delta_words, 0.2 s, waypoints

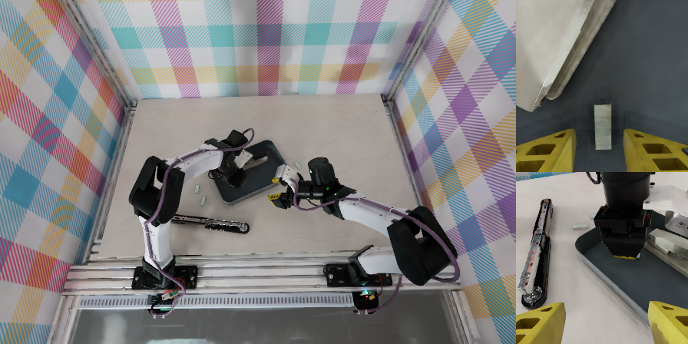R 40 826 412, -87 43 25, 27 1 96, 54. L -98 924 499, 10 98 14, 83 -1 -56, 32. Camera 951, -1 87 50, 100 1 0

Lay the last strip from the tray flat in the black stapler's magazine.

R right 0 tipaway 0 open 1 L down 12 near 3 ccw 1 close 1
